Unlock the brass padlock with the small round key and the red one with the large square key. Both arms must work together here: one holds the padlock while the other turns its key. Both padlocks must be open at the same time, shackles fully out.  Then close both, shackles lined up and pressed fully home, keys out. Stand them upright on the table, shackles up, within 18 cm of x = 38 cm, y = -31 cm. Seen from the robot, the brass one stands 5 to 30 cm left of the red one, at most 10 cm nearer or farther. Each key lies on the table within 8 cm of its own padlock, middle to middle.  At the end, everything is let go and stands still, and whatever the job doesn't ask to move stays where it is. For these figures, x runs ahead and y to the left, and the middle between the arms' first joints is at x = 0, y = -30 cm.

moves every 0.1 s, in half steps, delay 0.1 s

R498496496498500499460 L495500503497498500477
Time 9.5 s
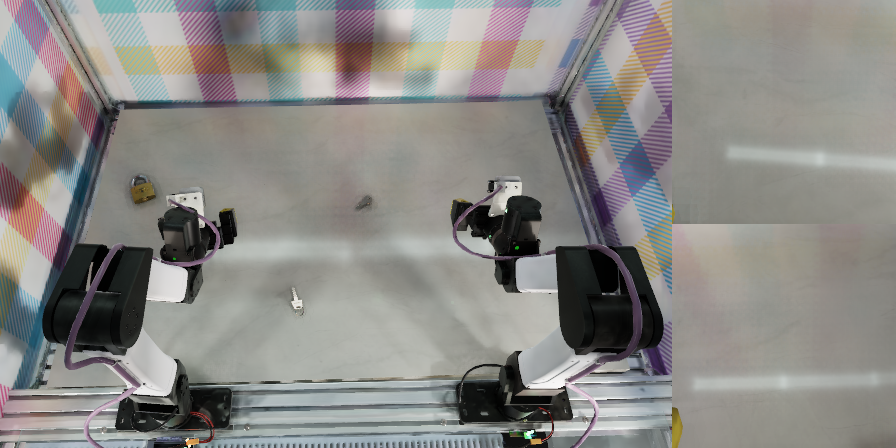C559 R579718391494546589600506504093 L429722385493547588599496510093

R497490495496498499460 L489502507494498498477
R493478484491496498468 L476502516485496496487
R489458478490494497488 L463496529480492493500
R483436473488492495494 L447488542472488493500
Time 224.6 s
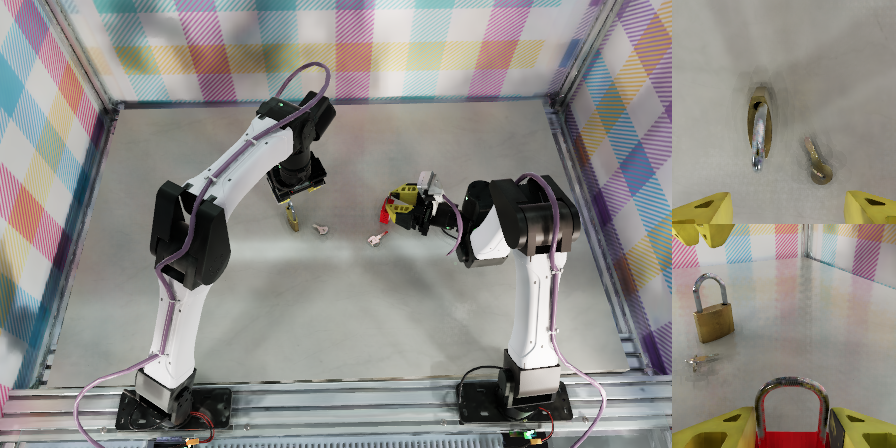C559 R529719393407507535535500594029 L480708388496599514590497544044

L492506491496500505500
L495506493
L495504496
L497504497
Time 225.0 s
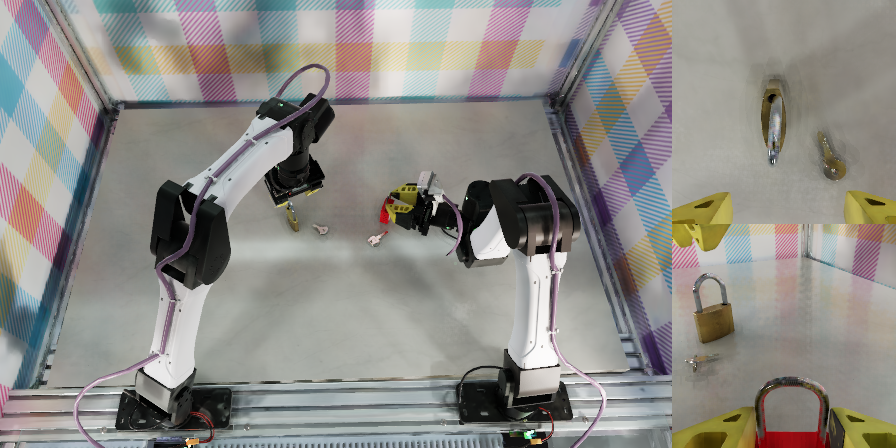C559 R529719393407507535535500594029 L479708386495599512590499544044

hold
hold
hold
hold
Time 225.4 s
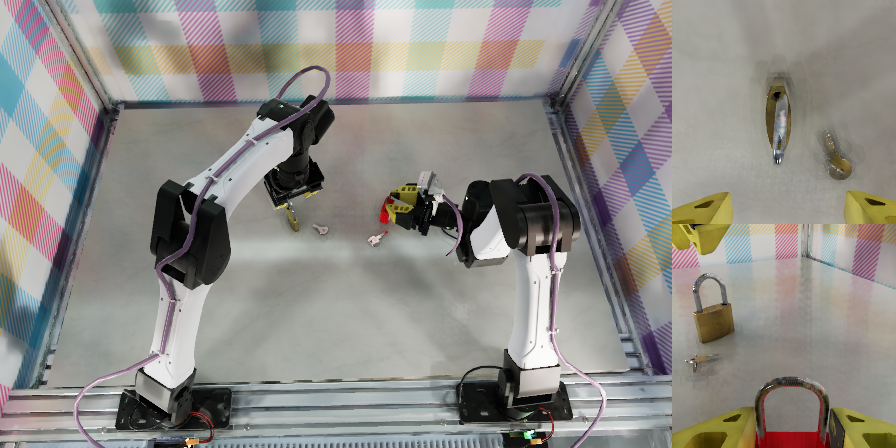C559 R529719393407507535535500594029 L479709386494599511590500544044

hold
hold
hold
R500500500500500500536 L500502503
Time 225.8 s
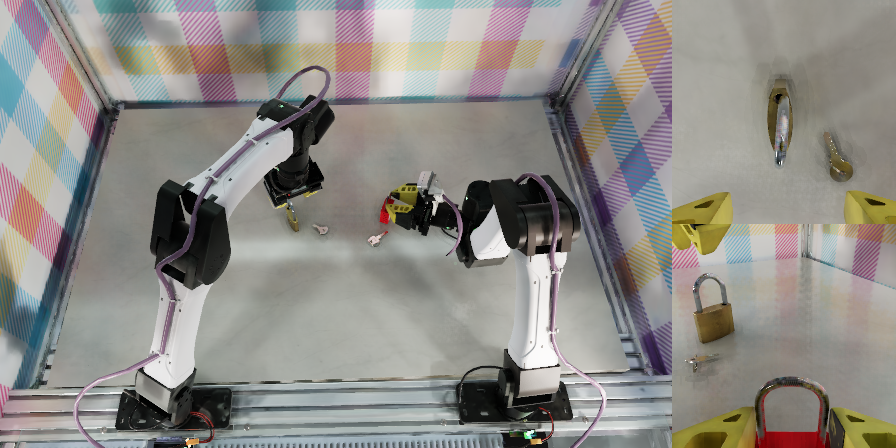C559 R529719393407507535535500594029 L478709386494599511590501545044

R500496500500500500536 L499504504
R500494500502500501530 L496510507
R497470503512498502500 L494514513
R498460506519498503500 L492520516
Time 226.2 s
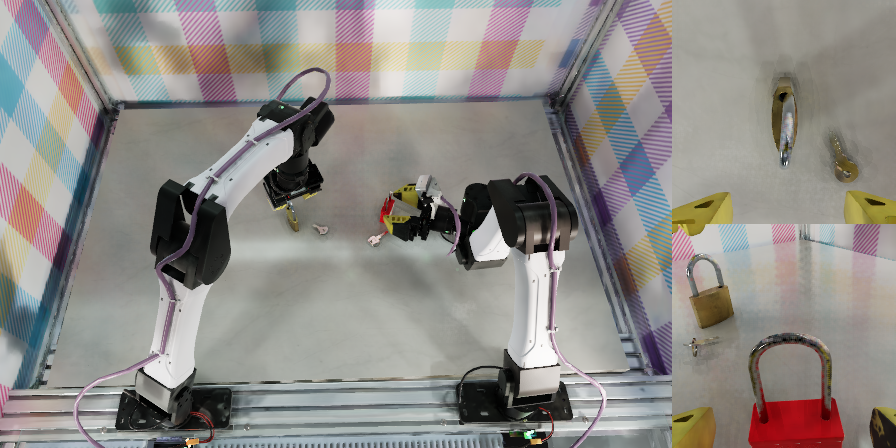C559 R529724392407511536537507593064 L478710385493599510590502545044

R496458505519498503500 L489524522
R496456505520496504500 L492524522505502497500
R497454503522496502500 L498520522505504497500
R500454503522496502500 L502514520505504497500
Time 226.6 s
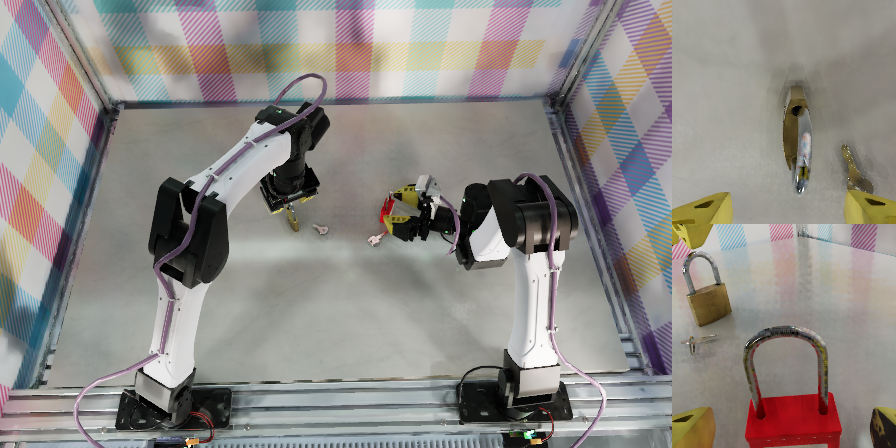C559 R529725393408512536538508592064 L476714386492599509589503546044

R504454501520496504500 L504512517505506497500
R513452497520496504500 L503512515504506495500
R522448495520496504500 L503512513503506497500
R529440487519494503500 L503504515504506495500
